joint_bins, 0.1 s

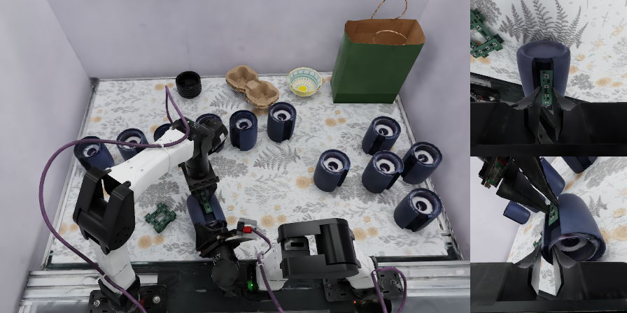R joints 89 118 42 68 73 55, 163 100 86, 96 27 -4, 16 -66 -73, 16. L joints -38 106 87 -72 -3 -56, 239 94 105, 2 6 -100, 31 -95 -5, 16. Camera -178 11 952, 54 -1 -84, -6 -100 -3

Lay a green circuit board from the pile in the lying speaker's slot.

128 128 128 128 128 128 0 128 128 128 128 128 129 0
